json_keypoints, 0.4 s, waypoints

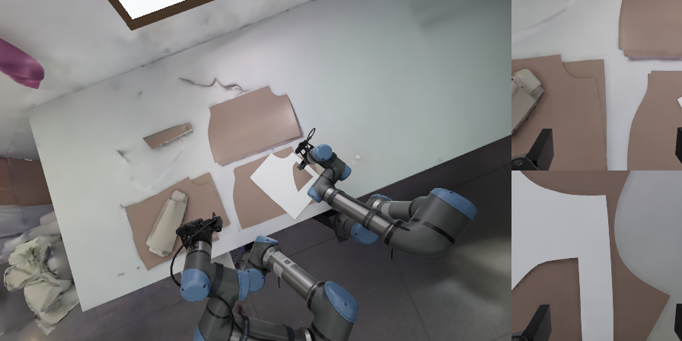R 448 -210 57, 3 0 -100, 42 -91 1, 88. L 372 358 425, 47 -1 -88, -1 -100 1, 88. Camera 409 122 1238, 8 -3 -100, -37 -93 0
{"right": {"points": [444.5, -210.8, 177.1, 425.3, -161.3, 56.8, 470.1, -259.1, 57.5]}, "left": {"points": [315.7, 359.2, 530.3, 372.1, 304.0, 425.1, 372.8, 411.6, 424.0]}}

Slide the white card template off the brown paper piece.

{"right": {"points": [440.0, -204.6, 154.4, 416.6, -156.8, 34.1, 464.0, -253.4, 34.6]}}
